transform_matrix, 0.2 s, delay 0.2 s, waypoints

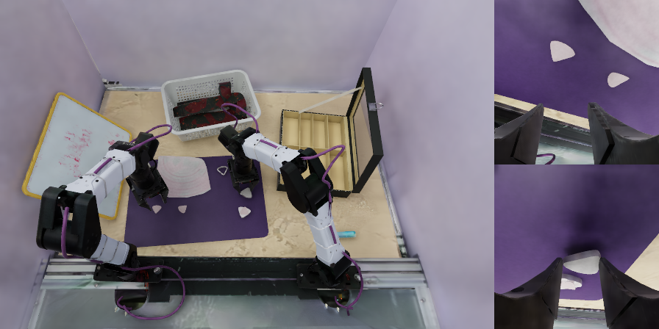R 286 -38 27, 0 0 -100, 27 -96 0, 38. L 202 246 76, -1 0 -100, 57 -82 -1, 44. Camera -158 -18 990, 49 -2 -87, 3 -100 4
right matrix: 0.962 0.272 -0.002 0.286 0.272 -0.962 -0.004 -0.038 -0.003 0.004 -1.000 0.027; gripper: 0.038
left matrix: 0.820 0.573 -0.014 0.202 0.573 -0.820 0.004 0.246 -0.009 -0.012 -1.000 0.076; gripper: 0.044

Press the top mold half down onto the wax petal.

right matrix: 0.966 0.256 -0.011 0.285 0.256 -0.966 -0.018 -0.044 -0.016 0.015 -1.000 0.021; gripper: 0.054
left matrix: 0.818 0.575 -0.013 0.202 0.575 -0.818 0.000 0.246 -0.010 -0.008 -1.000 0.076
